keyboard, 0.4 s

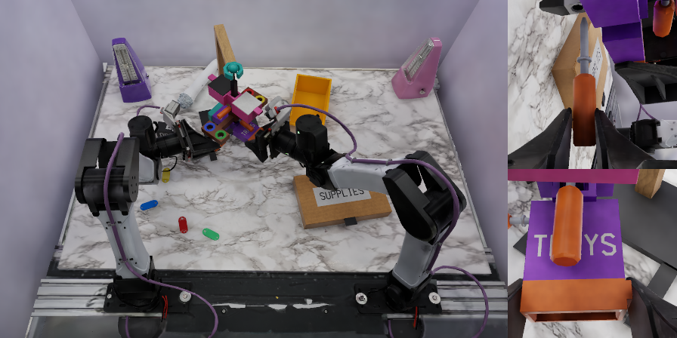R 16 804 566, -76 21 61, 63 1 78, 55. L -94 828 550, 91 10 41, 18 -97 -17, 13. Camera 936, 1 87 50, 100 -1 0

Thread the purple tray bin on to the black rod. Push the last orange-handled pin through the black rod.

R> x12 L> x13
